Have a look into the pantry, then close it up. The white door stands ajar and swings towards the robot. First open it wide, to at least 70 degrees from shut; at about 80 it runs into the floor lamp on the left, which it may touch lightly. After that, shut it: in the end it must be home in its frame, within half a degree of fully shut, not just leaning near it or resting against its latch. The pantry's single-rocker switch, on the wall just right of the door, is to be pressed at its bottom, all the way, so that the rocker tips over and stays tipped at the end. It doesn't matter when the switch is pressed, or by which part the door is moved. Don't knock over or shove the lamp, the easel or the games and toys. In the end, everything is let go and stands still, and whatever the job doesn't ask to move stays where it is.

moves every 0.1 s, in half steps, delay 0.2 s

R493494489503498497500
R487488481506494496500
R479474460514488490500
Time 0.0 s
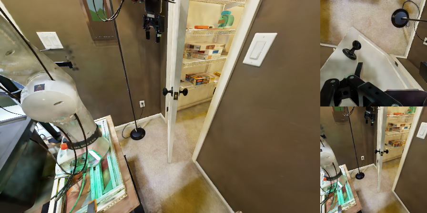C536 R490510411492599508439489578084e410453321

R474462439521482486500
R478448419531476483500
R482440406537470478500
R502438404540468475500
R515440408542466476500
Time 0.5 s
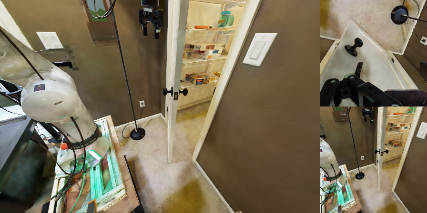C536 R488504404497599515432487572084e403455314

R532448422539468477500
R544454436538468479500
R540466456531472483500
R548468467529474482500
R555466472530472480500
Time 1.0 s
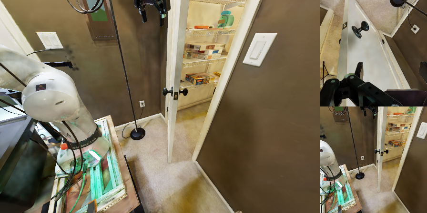C536 R494493386506593537418483555084e393460300

R551470479526476483500
R560466477529474482500
R568462480531472481500
R557464485526476483500
R562462491527474481500
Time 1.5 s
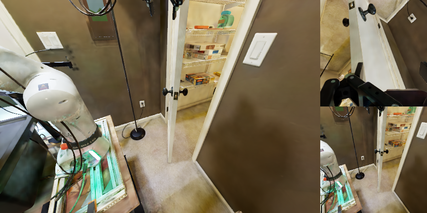C536 R505488380508585552410484540084e395461294

R562462497525474481500
R560466503525476483500
R559470507525478483500
R553472511523480482500
R547474511520480483500
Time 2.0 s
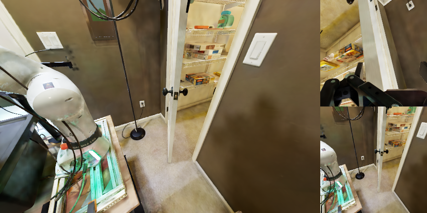C536 R515483376508574566404488525084e400461290

R539476510518482485500
R529478509514488490500
R526480511514488488500
R525480514514486488500
R526482517517484487500
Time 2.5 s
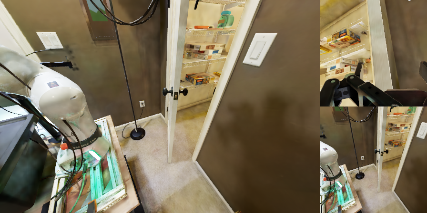C536 R520481377506567574401492515084e405461289

R523484514514488488500
R521486513514490490500
R517486514514490490500
R515486511511492491500
R514488509507496492500
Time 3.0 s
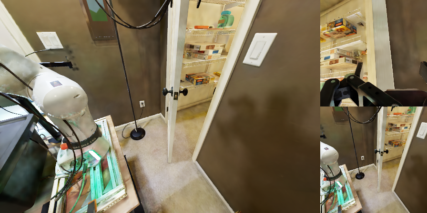C536 R522480379504561579400496507084e408461287

R513490506504498493500
R511490506504498495500
R509490505504498495500
R509490505504498495500
R509492505
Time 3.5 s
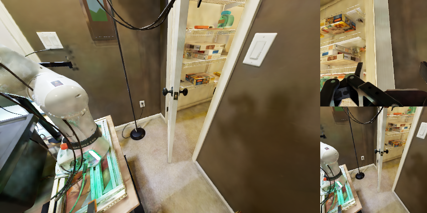C536 R523480380503559581400498505084e409461287

R508494502
R506496502
R504498499
hold
hold
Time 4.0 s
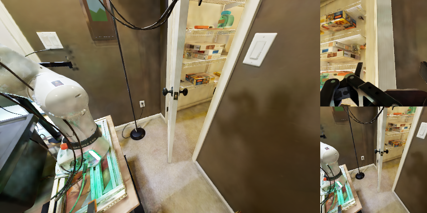C536 R524479380504557582400500505084e410461287

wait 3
R499500515
R499500529
R503502556500502500486
R506502580500502500486
R502504585497504501478
R499506580497506501488
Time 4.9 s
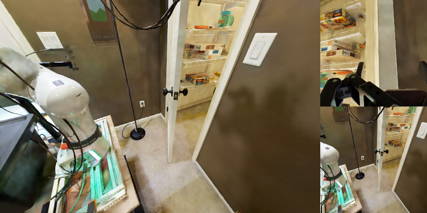C536 R524478385504557582400501504076e411461288

R485504554497508503490
R469500532499510504500
R439500512501514504500
R416502500501520504500
R395506493501524504500
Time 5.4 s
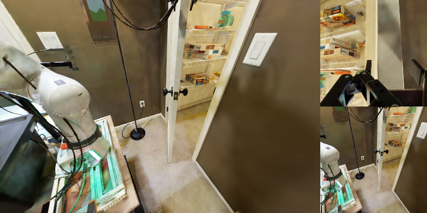C536 R523479398505557582400502505060e412459292

R376506493499524504500
R367506495499522502500
R395510493497518501500
R401514493497520501500
R410520494496522501500
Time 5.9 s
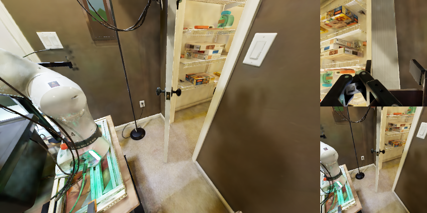C536 R508477400513556582401500515060e399463287

R404522496494526500500
R425524492494524498500
R424524494494526498500
R423524496494526498500
R416524500494528498500
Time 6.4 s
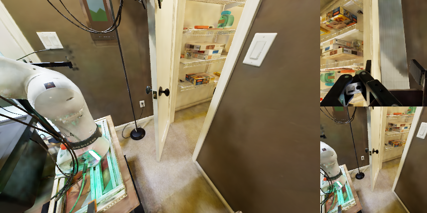C536 R492476403518556581403499523060e386470283

R434522495494526498500
R435524498496528499500
R432524501496528499500
R424524509496530499500
R437522505496526499500
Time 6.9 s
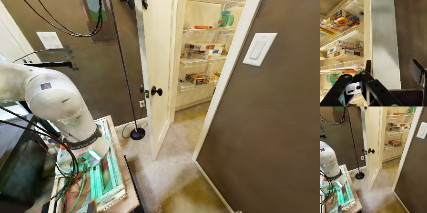C536 R477476407526556579405499532060e375477282

R436522509496526499500
R436522511496528499500
R432522516498530499500
R451522509496528499500
R452524512498528499500
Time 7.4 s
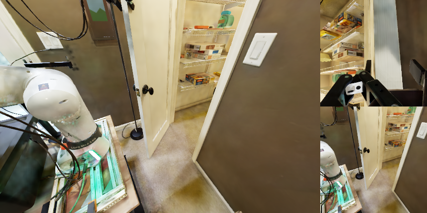C536 R462476412533557575409499541060e366485283

R448524517498530499500
R439524524497532501500
R455520515498528499500
R453518521497528501500
R450516526497528501500
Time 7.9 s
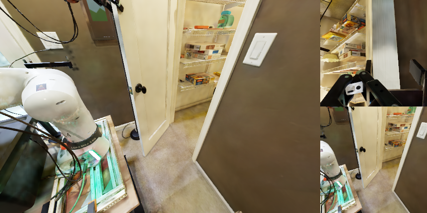C536 R449477419542556571414500551060e358491285

R443514534497530503500
R458512526496528501500
R456512532496528501500
R455512536497530501500
R453514541497532501500
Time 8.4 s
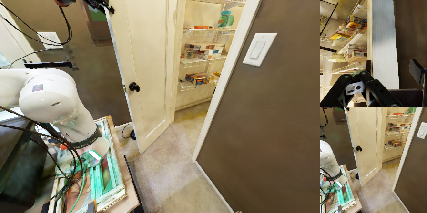C536 R437477426548556567419500559060e352496290

R469514532497528501500
R474514529496526501500
R481512525496526501500
R486512523497526501500
R493512521498524499500
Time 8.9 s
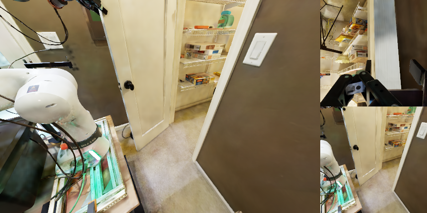C536 R426477434553557563424499565060e348499297

R499514516496524499500
R508514509496522499500
R511514506496520499500
R513514504496520499500
R513514504496520499500
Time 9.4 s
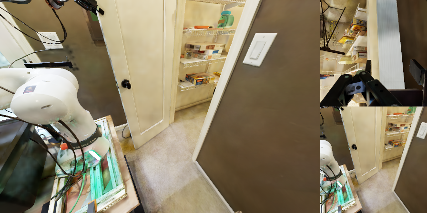C536 R420477438556557560427499569060e346499302

R511516506496520499500
R513516506497520497500
R518516504497520497500
R521514499497518497500
R525514495496518499500
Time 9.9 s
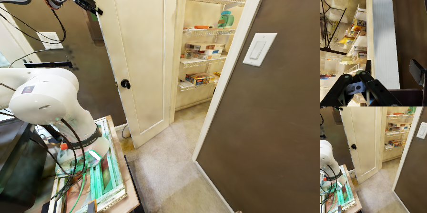C536 R418477440557557559429498570060e345500304

R525514493496518499500
R525516493496516499500
R525516493497516497500
R523512495497514497500
R516508495497512495500
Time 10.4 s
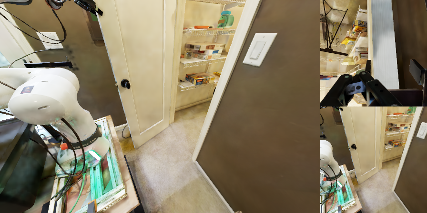C536 R418478441558558558430498572060e345500305

R508502496499506497500
hold
R497498497
R497498497
hold
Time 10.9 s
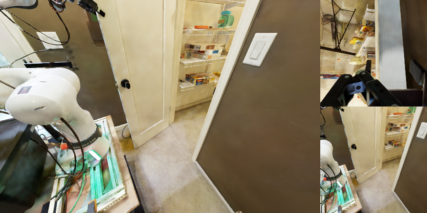C536 R421479440562557553435500576060e343502308

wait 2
R509500486499502502500
R516502476499506502500
R536502455500514500500
R551504439502518501500
R550506443503518499500
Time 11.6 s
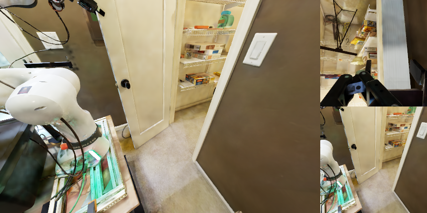C536 R422478439563558552436501577060e343502308

R565506431501522498500
R573506425501526498500
R578506422501528498500
R567504438501524498500
R568504438501526496500e492516510
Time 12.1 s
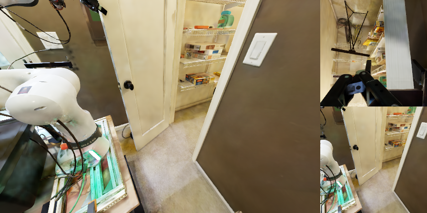C536 R431478428568558544446500584060e343504307

R572504439501528496500e493512515
R578506435501532498500
R563506449501526498500
R569506449501528498500
R574506446501532498500e494504538
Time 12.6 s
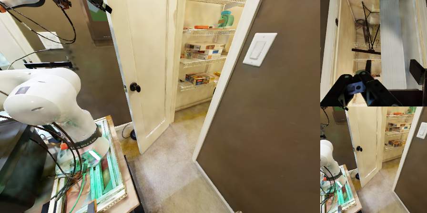C536 R443478417575558532460500592060e342505309

R582504442501536498500e494500544
R565504456501526498500
R571504458500528500500
R574506459500532500500
R573506463500532500500
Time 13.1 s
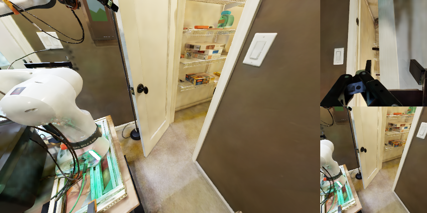C536 R455478408580557518478500598060e341505316

R581506465498538499500
R588506468497542501500
R577504477497536501500e518470580
R582504480497532501500e525462580
R587504484499530502500
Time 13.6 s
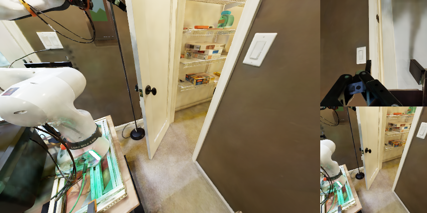C536 R468479400582557500501499600060e341504327

R591504485499528504500
R573502494499520504500
R580502499499516502500
R586500501499514502500
R596500502500514500500
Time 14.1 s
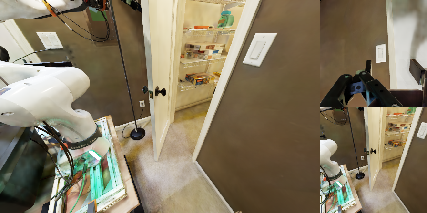C536 R482479394580557483520500598060e345500341

R584500506500510500500
R592500515500500500484
R598500521500490500484
R595500525500484500488
R600502528499476502479
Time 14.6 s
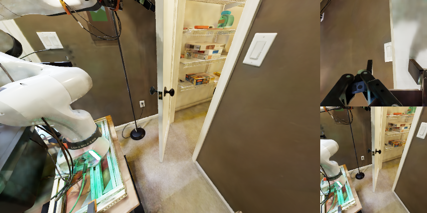C536 R496479391578557476529500596052e351494350

R605504534497470501482
R598506534497470501481
R602506535497468501470
R605508538497464501479
R595506537497466501482
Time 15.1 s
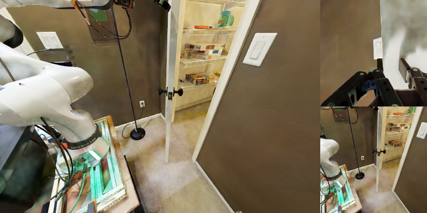C536 R511478394581557485519499598027e359484351

R600506537497462503482
R601504537499458504491
R586502534499462502493
R586504532501460504500
R588504535500454506500
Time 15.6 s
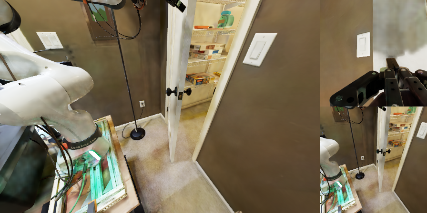C536 R528479397582557498502500600000e371472349

R589504537499448510500
R590506540500446513500
R595506544501446515500
R598508549499446515500
R603506552499446516500
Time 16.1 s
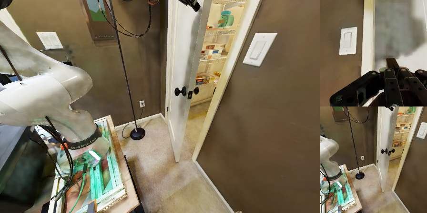C536 R542478398578561515479502598000e387461341

R604506557497448516500
R578506553498458514500
R576506556498464512500
R577504561498466514500
R569500558498468512500
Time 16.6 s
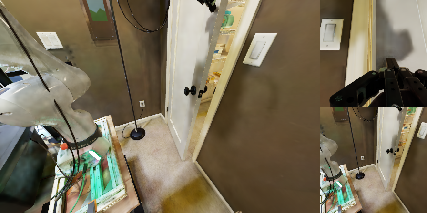C536 R559479400566568531456502590000e410454333

R578500559499468510500
R578500557498470508500
R563502552498476506500
R557502552499478504500
R550502552499480502500
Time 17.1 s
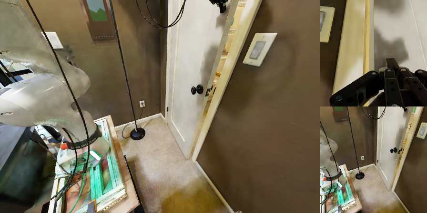C536 R572479405557574537445500583000e428454332

R539500548500482500500
R533500547500482500500
R528502545500482500500
R522502543498484499500
R521502540498484499500
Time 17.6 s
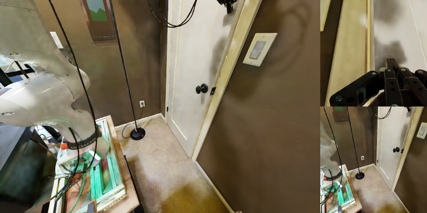C536 R580479408553575540440499580000e440457332

R519502540501486498500
R515502538501486498500
R513502538501486498500
R513502538501486498500
R509502537501488498500
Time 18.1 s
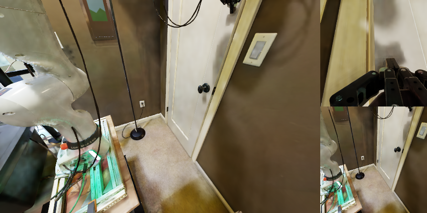C536 R584479410552575542438499578000e446459332

R505504535499488497500
R502504532499488497500
R498504531499490497500
R496504530500490500500
R496504530500490500500
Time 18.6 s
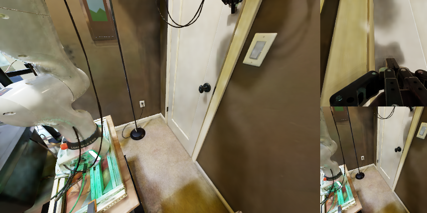C536 R586479411551575543437499577000e448460332

R498504527500492500500
R501502517501494498500
R501500509
R502500507
R504500508
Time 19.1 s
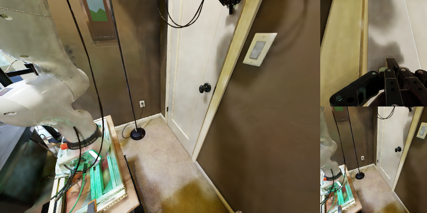C536 R585480414550575544434500575000e449460333

R504500508
R492502498503502499500
R482504490503506499500
R471520465503512497500
R462534443503518497500
R460534441503516497500
R464544423503518499500
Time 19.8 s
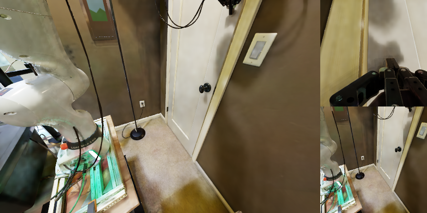C536 R585481414550574544434500575000e448460332

R470552412503520497500
R475564402501520496500
R478552419501516496500
R482554419501516496500
R487556416501516496500
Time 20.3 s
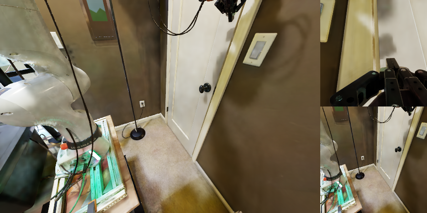C536 R583488404554574541440499580000e440457331

R492564407502518494500
R490550421501516496500
R494552420501516496500
R499552420501516496500
R503560413502516494500
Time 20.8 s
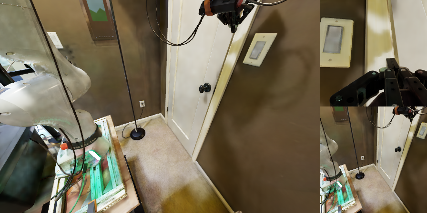C536 R584498394557573537445500584000e437456330

R499548426502514494500
R505552426502516494500
R511554426504516495500
R519562422504518495500
R532566422503514497500
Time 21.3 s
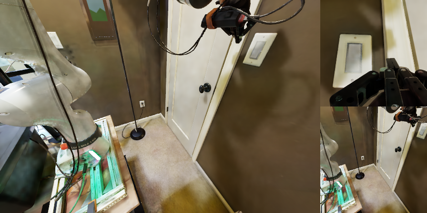C536 R588507384560572534451500587000e437456329

R539564426503512497500
R532550441503508497500
R535536457503506497500
R535522471503506497500
R534510480503506497500
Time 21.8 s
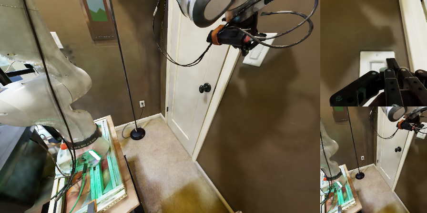C536 R594519374562572531455500589000e443457328

R534502486501506496500
R531498489499504496500
R528496490501506496500
R520496490503508497500
R518498491503508499500
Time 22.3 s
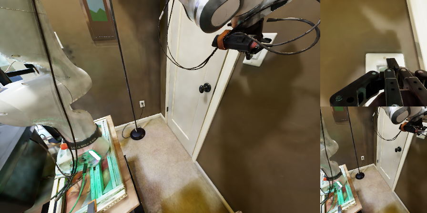C536 R599521374562572532454500589000e448459327

R516498490503508499500
R514498490503508499500
R514498490503508499500
R514496490503510499500
R513496492503510499500
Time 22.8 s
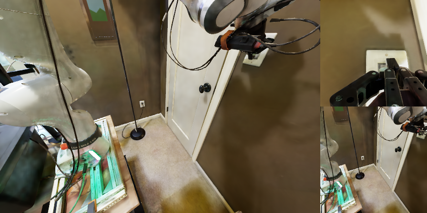C536 R602521375562572532453501588000e451460326

R513496492504508499500
R513496492504508499500
R513494492504508499500
R513494492504508499500
R513494492504508499500
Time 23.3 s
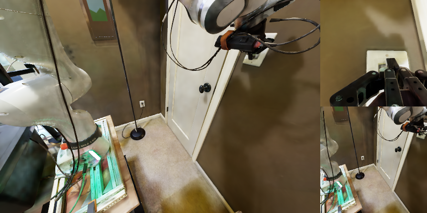C536 R602522375562572531454501589000e451460327

R513494492504508499500
R513494492504508499500
R501494485505508497500
R488492479505508497500
R462482467505508497500
R437474454505508497500
R429472452503506499500
R405450442501506498540
R386430436498506499540
R383416434497506501540
R386410436497506501540
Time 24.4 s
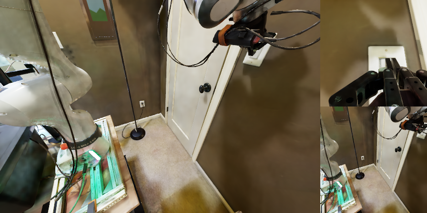C536 R597516372563570533455499589008e444458327

R405428444499506502540
R425450452499506504540
R446480459499506504540
R463502465501506503535
R473514468501506503526
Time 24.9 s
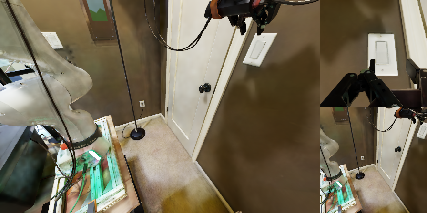C536 R584499366564570532454501589054e428454329

R476516471501506503516
R478512472501506503507
R478508472501506503500
R480506477
R482502484
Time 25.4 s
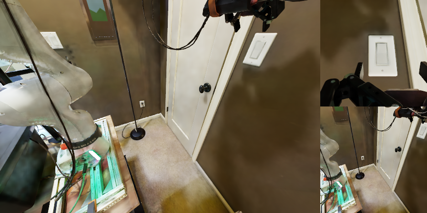C536 R583499365563571531455500589084e425453329

R488502492
R494500498
hold
hold
R504500501
